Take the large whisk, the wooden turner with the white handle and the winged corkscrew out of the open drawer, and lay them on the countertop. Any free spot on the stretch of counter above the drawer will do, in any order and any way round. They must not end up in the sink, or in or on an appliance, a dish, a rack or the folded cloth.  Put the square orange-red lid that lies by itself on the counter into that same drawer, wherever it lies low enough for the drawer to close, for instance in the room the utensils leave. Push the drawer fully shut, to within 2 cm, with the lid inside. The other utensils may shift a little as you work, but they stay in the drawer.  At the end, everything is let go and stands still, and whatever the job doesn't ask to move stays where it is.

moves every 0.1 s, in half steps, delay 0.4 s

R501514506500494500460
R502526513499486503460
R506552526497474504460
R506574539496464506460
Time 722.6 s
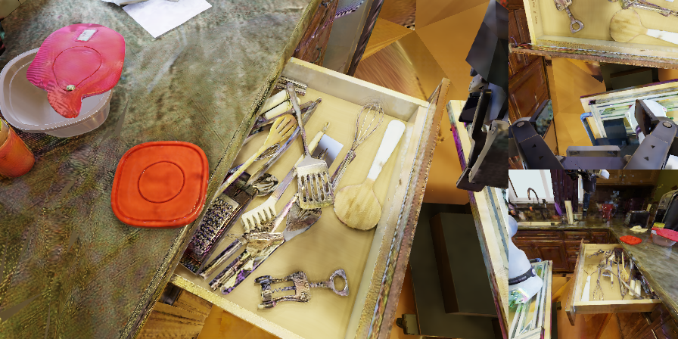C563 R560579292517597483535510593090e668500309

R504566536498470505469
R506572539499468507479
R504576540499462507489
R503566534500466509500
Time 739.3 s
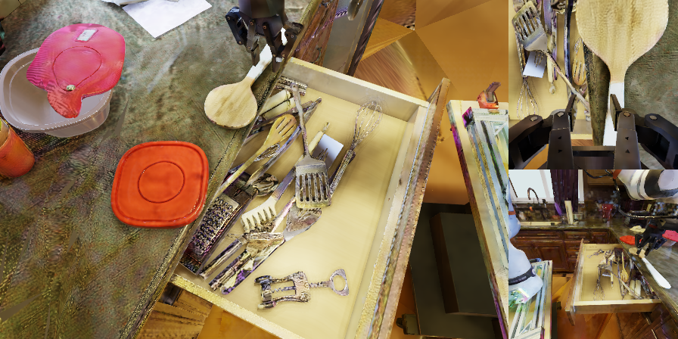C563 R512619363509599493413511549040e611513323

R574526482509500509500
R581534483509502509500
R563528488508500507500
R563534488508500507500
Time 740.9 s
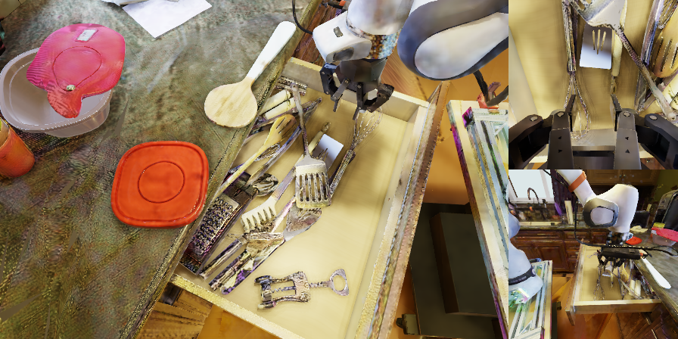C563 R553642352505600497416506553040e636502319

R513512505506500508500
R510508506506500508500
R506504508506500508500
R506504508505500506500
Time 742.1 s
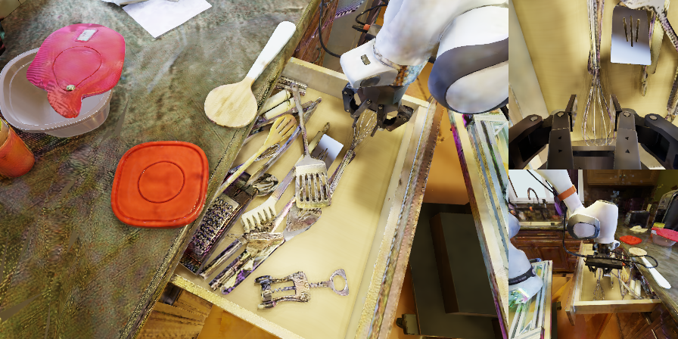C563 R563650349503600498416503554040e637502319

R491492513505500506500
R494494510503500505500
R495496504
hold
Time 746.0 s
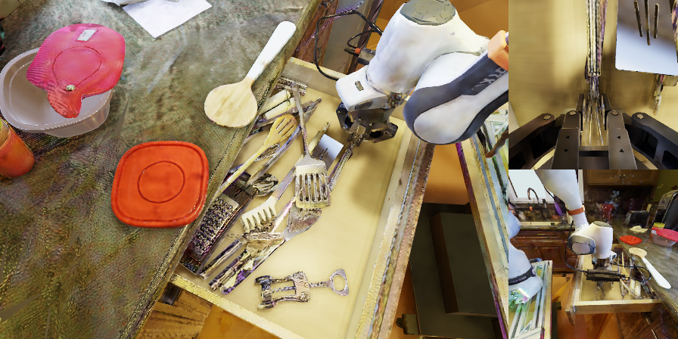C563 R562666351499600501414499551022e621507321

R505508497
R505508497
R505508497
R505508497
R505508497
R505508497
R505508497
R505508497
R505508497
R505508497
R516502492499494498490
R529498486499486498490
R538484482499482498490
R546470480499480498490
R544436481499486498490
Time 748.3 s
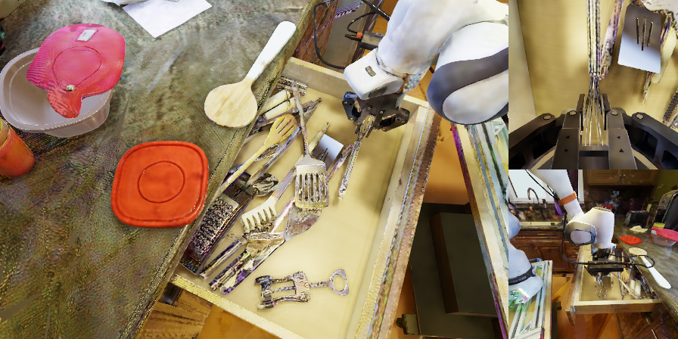C563 R560646351499600499408499540021e637502319

R395402550503504492490
R401422548503506492490
R407440542503506492490
R414456537501506493490
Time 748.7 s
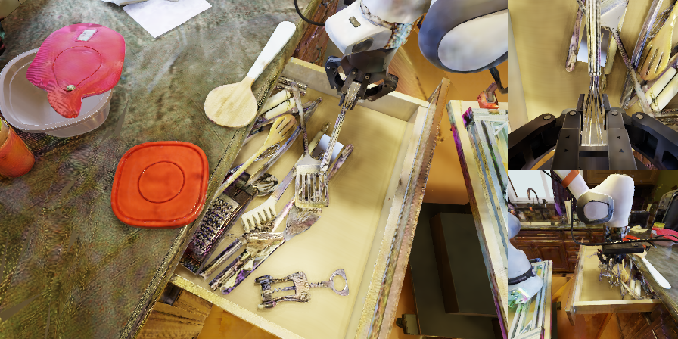C563 R546631356496600499408497539021e640501319

R439474525499506494490
R436480524499506494490
R431484527499504494490
R419482530499504494490
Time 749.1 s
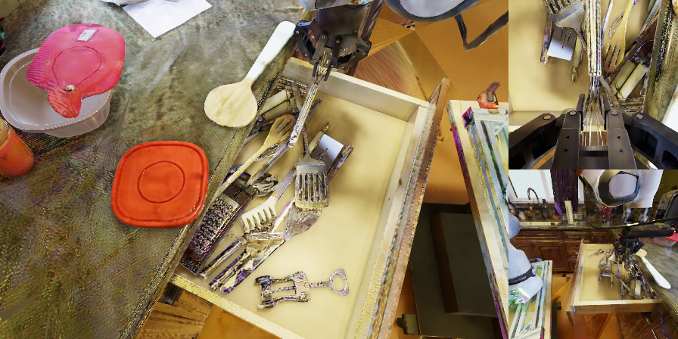C563 R532620363497600501408497539021e634503320

R434484525499504494490
R432488529499502494490
R428492530497502495490
R417492535
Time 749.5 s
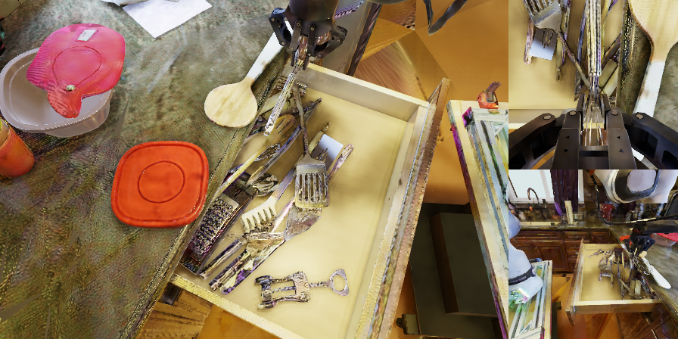C563 R520618367498600501409497540021e624506322

R434492529
R429492532
R424492532
R415490535
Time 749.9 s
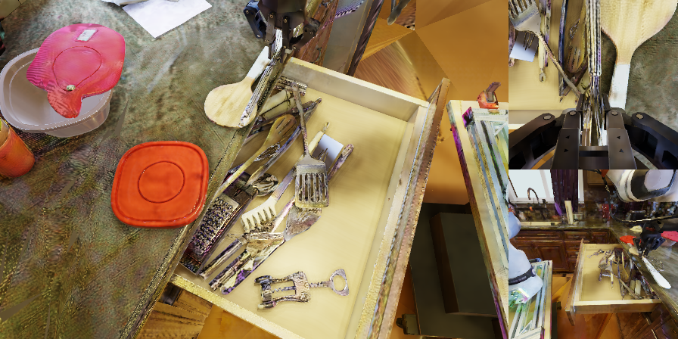C563 R509618371498600501409498541021e615511324

R431490527
R427494528
R427494528
R427492528
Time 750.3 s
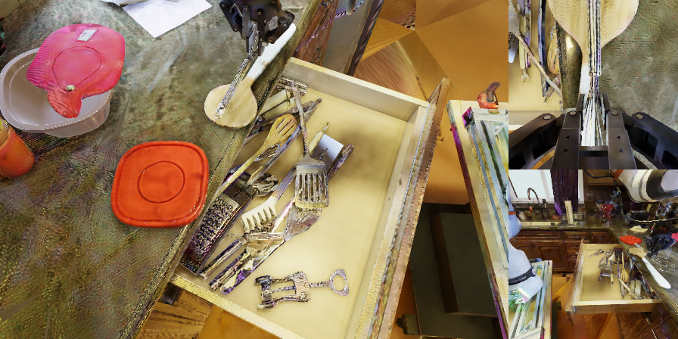C563 R500618374498600500409498541021e607517326

R435502527
R446510522
R462510514
R477512507
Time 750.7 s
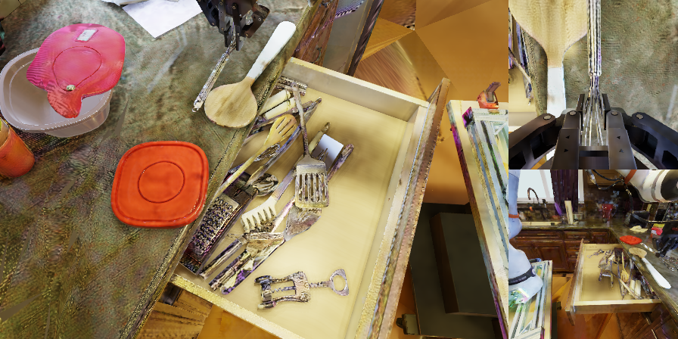C563 R489619379498600500409499541021e598526330

R489508501
R497506499
R501502497
R501498497
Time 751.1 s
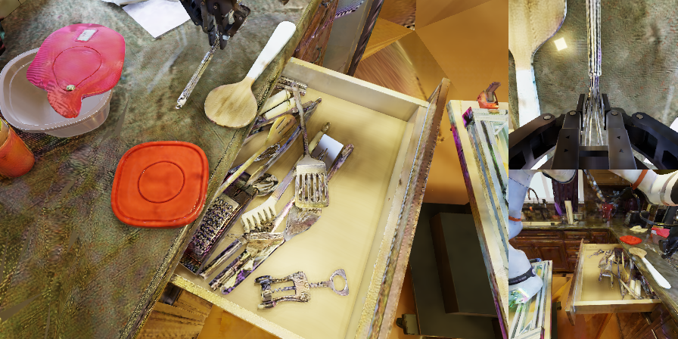C563 R483622381499600500409499541021e593532332

R501498497
R501500497
R499502498
hold
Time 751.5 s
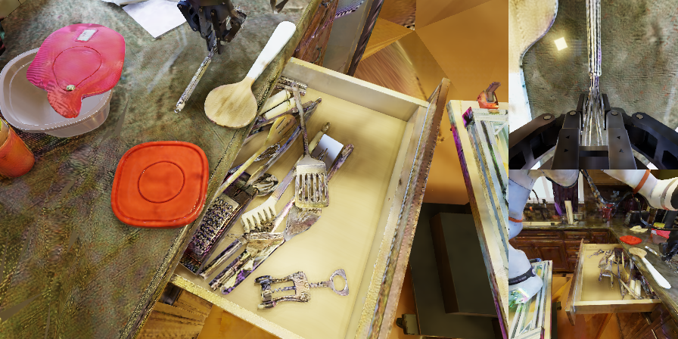C563 R483625382500600500409500541021e591535333

hold
R499500498502502499519
R499500498502502499519
R499500498502502499519
R499498498502502499511
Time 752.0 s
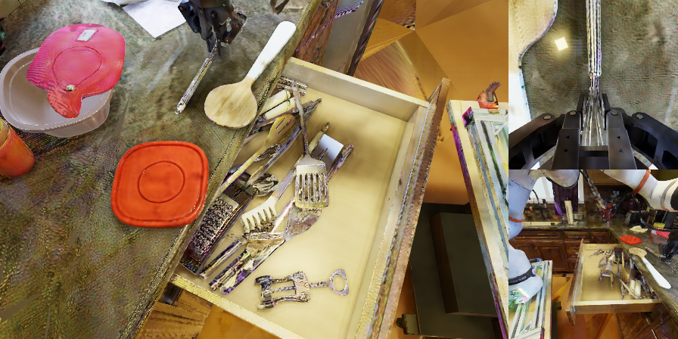C563 R483626382500600500409500541021e591535333

R497494499
R497492499
R497492499
R502494499
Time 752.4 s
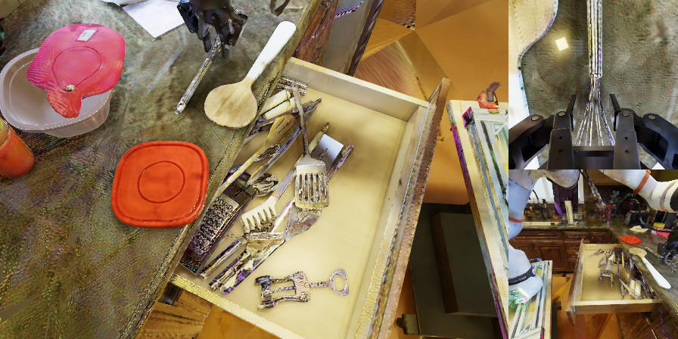C563 R483627381500600499409501541040e591535333

R502496499
R504498500
R505498502
R505498502
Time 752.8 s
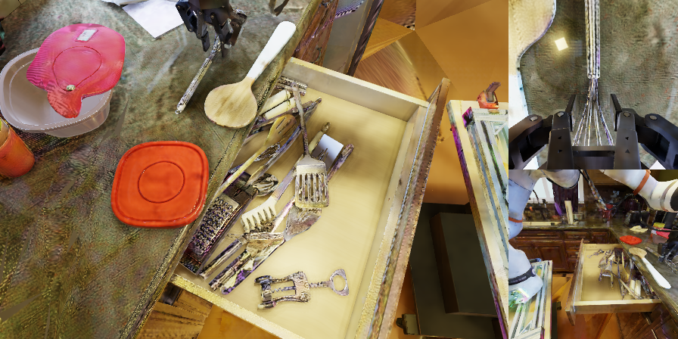C563 R482626381500600500409500541040e591535333

R506498504
R505498502
R505498502
R505498502
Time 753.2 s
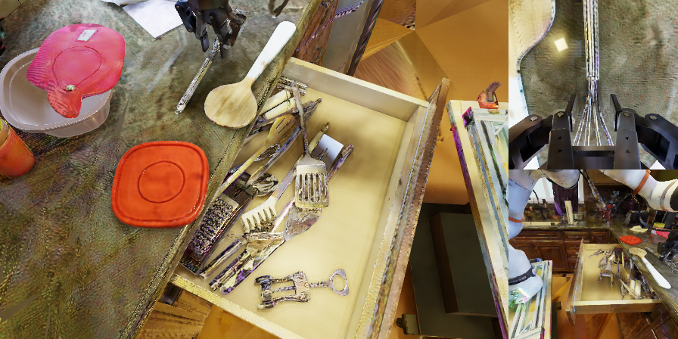C563 R482626381500600500409500542040e591535332

R505498502
R504500500
R504500500
R504500498
R504500498
R504500498
R504500498
R504500498
R504500498
R504500498
R504500498
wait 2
R499480494
R497462490
R492446475501500502460
R484436463503502505460
R478450440510508511463
R475468421515514517473
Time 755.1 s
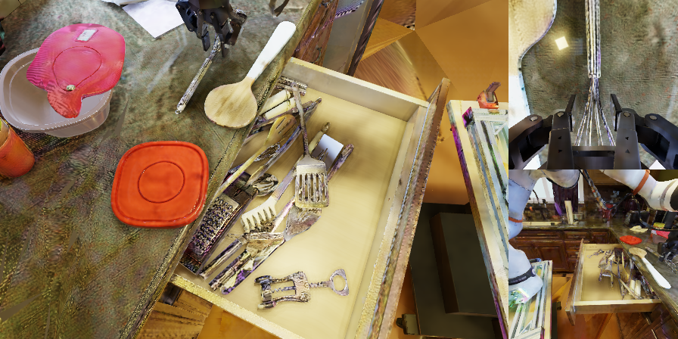C563 R483624380500600500409500542039e591534331

R474492408519518522483
R475506406519518526493
R481512414519518526500
R483510419519518526500
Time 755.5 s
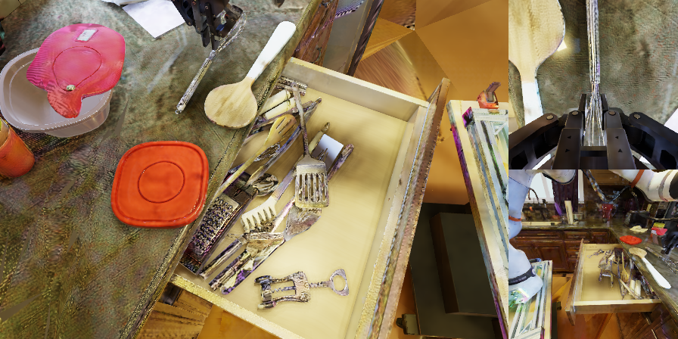C563 R480616374497600504411496545008e593530328

R484508421519518526500
R484504426517518527500
R481504423517518527500
R477502420518518529500
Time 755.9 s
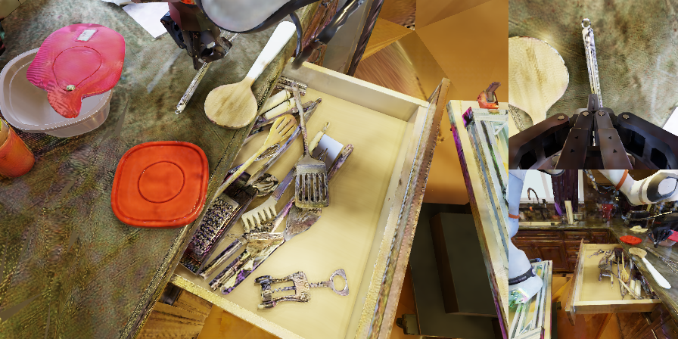C563 R476617357486598516417480552000e598523318

R477502425517516527500
R473502420517516527500
R470502419517518527500
R470500424516516528500
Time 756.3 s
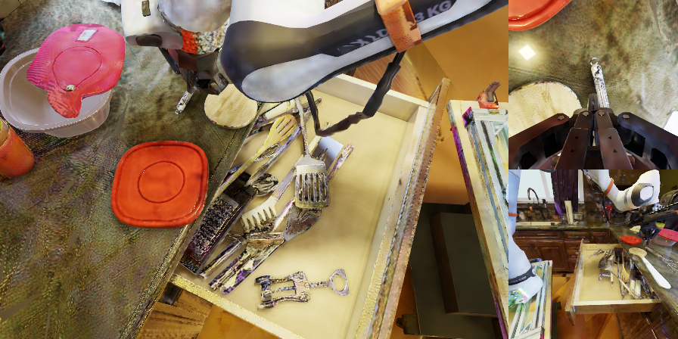C563 R474618346479594526424467557000e600521311

R464502422517516527500
R461506419518516529500
R456508423517516527500
R455510429517514525500
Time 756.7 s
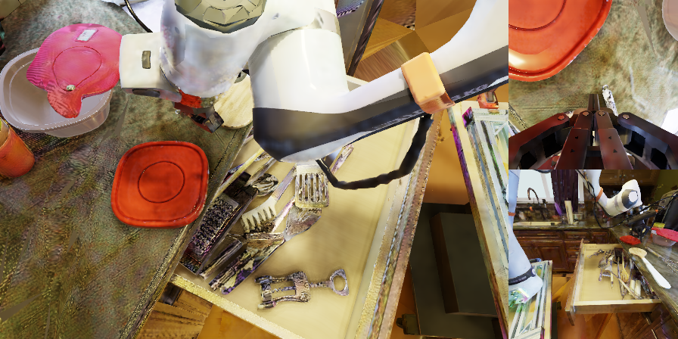C563 R472619333471588537434454559000e602520303

R455510439516512523500
R453506454514510520500
R453500463513508518500
R455498471511506514500
